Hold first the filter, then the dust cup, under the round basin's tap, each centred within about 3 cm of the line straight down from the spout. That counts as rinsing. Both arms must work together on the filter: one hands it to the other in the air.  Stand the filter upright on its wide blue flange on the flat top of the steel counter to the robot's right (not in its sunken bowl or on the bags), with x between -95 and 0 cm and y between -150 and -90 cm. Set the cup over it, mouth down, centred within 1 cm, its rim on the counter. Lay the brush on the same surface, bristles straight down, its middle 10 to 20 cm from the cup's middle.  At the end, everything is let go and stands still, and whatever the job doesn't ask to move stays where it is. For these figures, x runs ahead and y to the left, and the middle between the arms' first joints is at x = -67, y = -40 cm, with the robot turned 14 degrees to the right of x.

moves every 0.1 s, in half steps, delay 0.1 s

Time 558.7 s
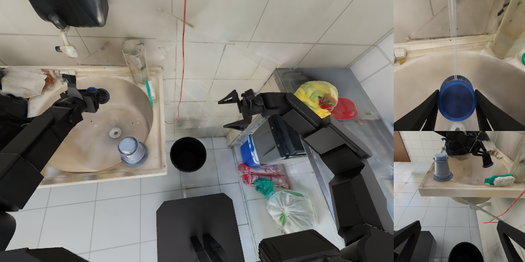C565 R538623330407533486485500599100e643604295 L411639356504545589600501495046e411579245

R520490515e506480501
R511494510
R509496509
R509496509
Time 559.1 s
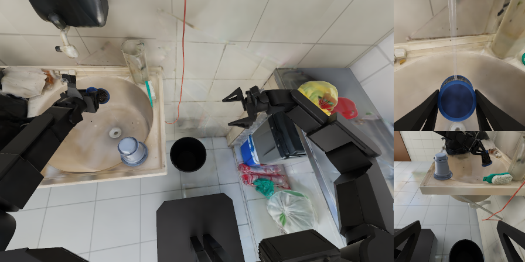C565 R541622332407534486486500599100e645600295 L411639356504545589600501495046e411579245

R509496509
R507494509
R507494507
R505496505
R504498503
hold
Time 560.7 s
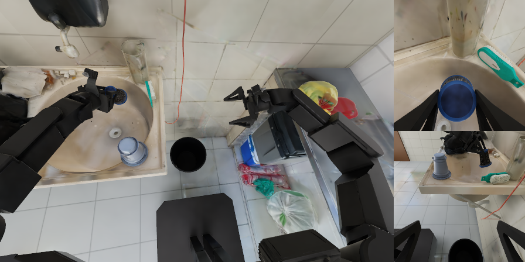C565 R542621332407534487487500599100e646600295 L435630352525552581594505467046e411574244

L609468469490538511490
L613468473491538509490
L619470474491540509490
L630474478490542511490
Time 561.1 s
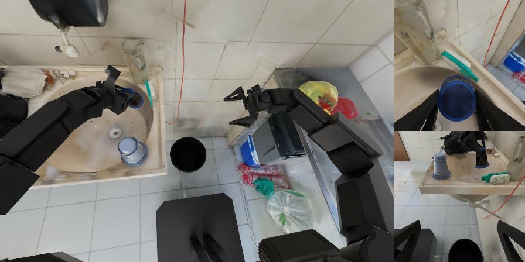C565 R542621332407534487487500599100e646600295 L455623346541560569583507445046e411569244

L633480476490542511490
L629488476491542509490
L627498473489540509490
L625502473488540510490
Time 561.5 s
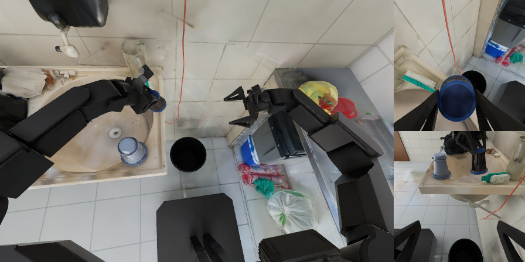C565 R542621333407534487487500599100e646600295 L479619341554567552564507424046e416565253

L627502471488542510490
L627502475491540509490
L624502477490538511490
L618504476490538511490
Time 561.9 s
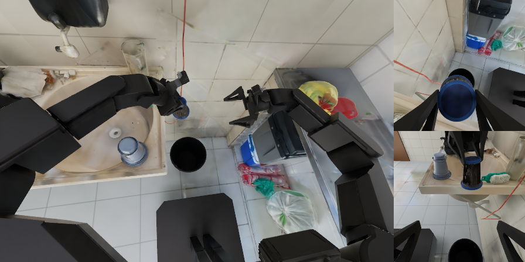C565 R542621333407534487487500599100e646600295 L503618335561574530540504408046e426562265

L603500484493534509490
L584502494493526509490
L550502505495514507490
L531504508497508504490
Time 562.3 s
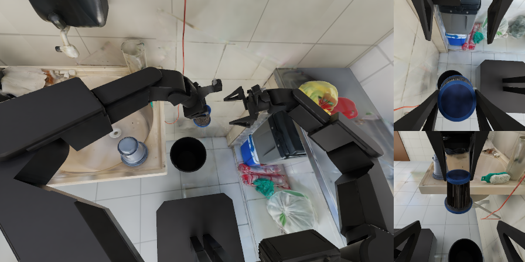C565 R542621333407534487487500599100e646600295 L524618329562578510517500401046e438560277

L507506511
L498506512
L497506510
L497506510
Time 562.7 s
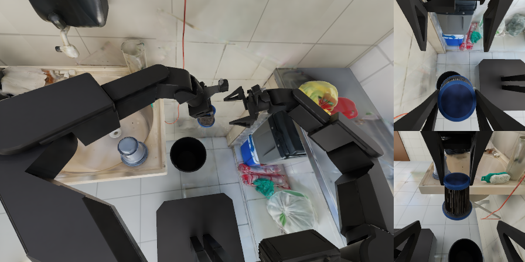C565 R542621333407534487487500599100e646600295 L527618330562578508514500401046e441559279

L497508510
L497506510
L499506506
L502506502
L500504500
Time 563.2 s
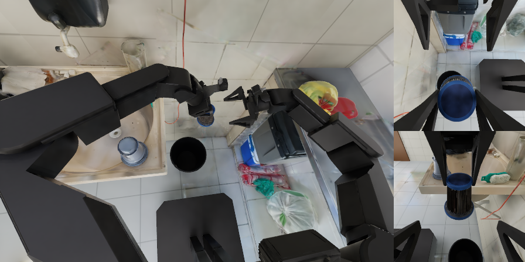C565 R542621333407534487487500599100e646600295 L526618331561579509514500401046e441559279

hold
hold
R490504499498498500486
R480508497498498500486
R454516496499498504493
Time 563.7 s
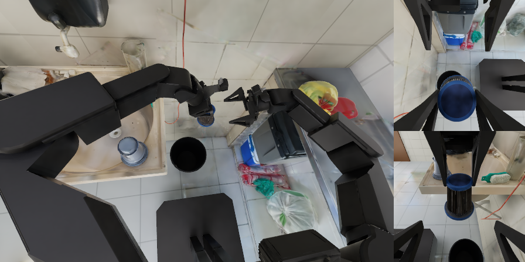C565 R542622333407534487487501599088e645600295 L526618331561579509514500401046e442559279

R429524488501498506500
R412530478499494506500
R415534472497494506500
R432524478497496504500
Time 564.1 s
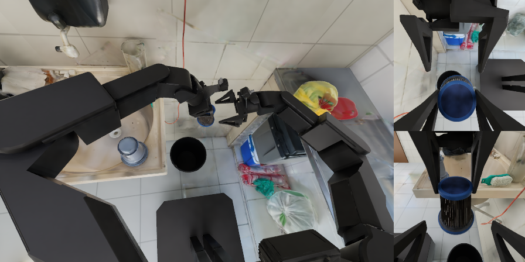C565 R532625333406532488488499599084e640604297 L526618331561579509514500401046e442559279

R446518480497496504500
R464512485
R472512486
R479510489
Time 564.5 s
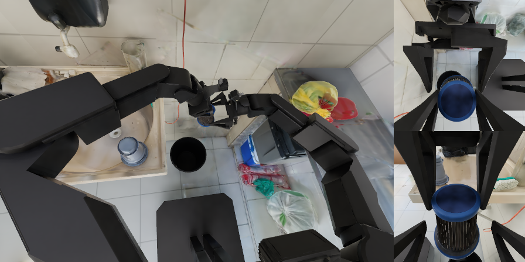C565 R525627331406531488487500599084e635607299 L526618331561579509514500401046e442559279

R482508487
R483508490498496500460
R483508490498496500460
R483506490500498502470
